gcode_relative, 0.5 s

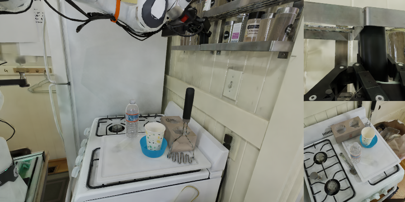R 798 5 573, 90 -1 -43, 0 100 -2, 38. Camera 259 -536 493, 45 83 -32, 89 -46 6

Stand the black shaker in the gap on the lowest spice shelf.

G91 G1 X-0.3 Y0.4 Z-2.2 A0.1 B1.0 C-0.1 S0.0
